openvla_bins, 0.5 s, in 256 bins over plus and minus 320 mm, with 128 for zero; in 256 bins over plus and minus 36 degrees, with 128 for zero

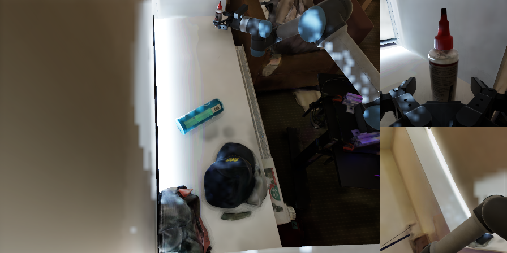R 162 -603 1346, -75 -42 51, 63 -69 36, 85. Camera 975, 0 -46 -89

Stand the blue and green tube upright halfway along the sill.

136 133 124 125 131 126 254
